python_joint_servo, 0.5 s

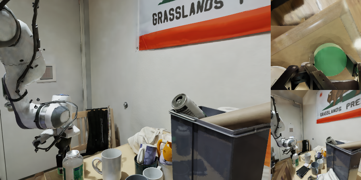R joints 18 25 17 -128 -15 149 75, 433 323 28, -2 -1 -100, 49 87 -2, 59. Camera 232 -450 480, 63 77 -11, 78 -63 0
arm.servo_j([0.318, 0.432, 0.302, -2.227, -0.257, 2.596, 1.316])
arm.gripper.move(0.059)

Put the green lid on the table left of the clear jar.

arm.servo_j([0.334, 0.460, 0.287, -2.225, -0.283, 2.648, 1.350])
arm.gripper.move(0.019)
